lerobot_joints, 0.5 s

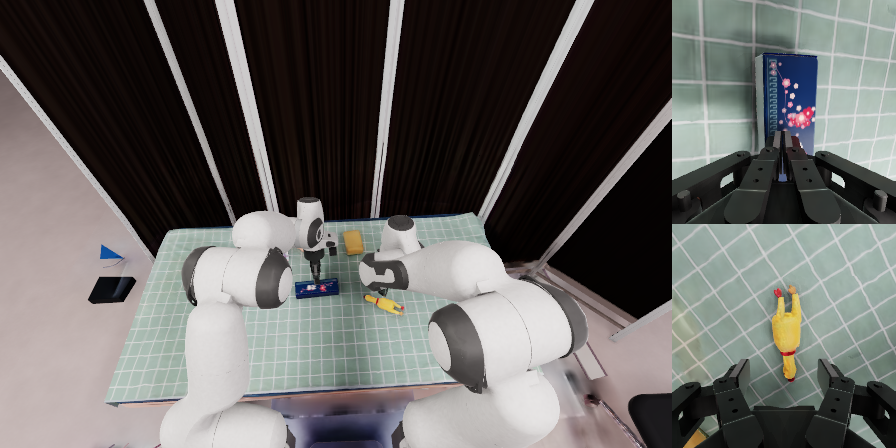R joints 2 -2 9 -146 1 144 87, 442 -165 139, 0 0 -100, -85 52 0, 60. L joints -8 31 -8 -109 -3 120 27, 519 83 59, -35 -3 -94, -93 -8 35, 1. Camera -116 9 1125, 65 0 -76, -2 -100 -2
{"right_j1.pos": 1.6, "right_j2.pos": -2.2, "right_j3.pos": 9.3, "right_j4.pos": -146.4, "right_j5.pos": 0.6, "right_j6.pos": 144.3, "right_j7.pos": 86.7, "right_grip.pos": 70, "left_j1.pos": -8.5, "left_j2.pos": 31.2, "left_j3.pos": -7.6, "left_j4.pos": -108.5, "left_j5.pos": -3.4, "left_j6.pos": 120.2, "left_j7.pos": 26.9, "left_grip.pos": 1}

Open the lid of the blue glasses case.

{"right_j1.pos": 1.6, "right_j2.pos": -2.2, "right_j3.pos": 9.3, "right_j4.pos": -146.4, "right_j5.pos": 0.6, "right_j6.pos": 144.2, "right_j7.pos": 86.7, "right_grip.pos": 70, "left_j1.pos": -7.9, "left_j2.pos": 35.9, "left_j3.pos": -7.5, "left_j4.pos": -100.9, "left_j5.pos": -3.8, "left_j6.pos": 113.8, "left_j7.pos": 27.8, "left_grip.pos": 0}
